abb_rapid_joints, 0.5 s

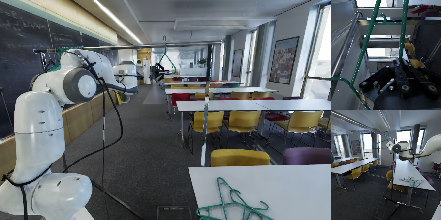R joints 41 10 -19 -87 -91 128 9, 753 164 684, 87 -50 0, 0 2 -100, 9. Camera -53 -527 734, 72 64 -28, 66 -75 -1
MoveAbsJ [41.1,10.0,-19.0,-87.4,-91.3,128.0,9.4], vmax, fine, tool0;
g_MoveTo 8.7;

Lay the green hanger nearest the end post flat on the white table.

MoveAbsJ [40.9,9.9,-18.9,-86.7,-91.0,127.9,9.1], vmax, fine, tool0;
g_MoveTo 0.0;
